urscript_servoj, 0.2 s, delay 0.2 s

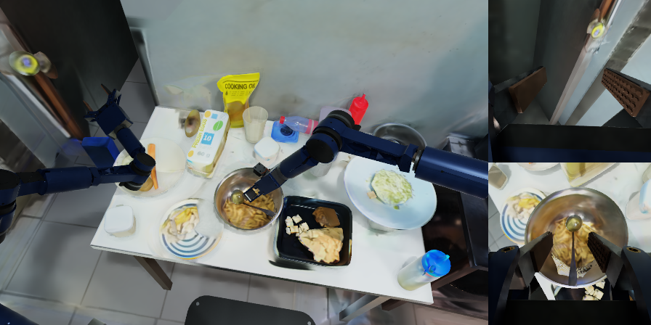R joints 3 73 -67 103 50 8, 458 45 147, 15 42 -90, 83 -55 -12, 50. L joints 35 61 -54 9 88 26, 699 616 210, 66 75 9, -68 64 -36, 73. Camera 17 -1 931, 56 9 -82, 16 -99 0
servoj([0.0456, 1.2821, -1.1743, 1.8017, 0.8675, 0.1399]) # right
rq_move(85) # right
servoj([0.6174, 1.0726, -0.9367, 0.1573, 1.5380, 0.4509]) # left
rq_move(7) # left

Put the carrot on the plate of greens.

rq_move(80) # right
servoj([0.5167, 1.1753, -0.9112, -0.1002, 1.5675, 0.2068]) # left
rq_move(0) # left
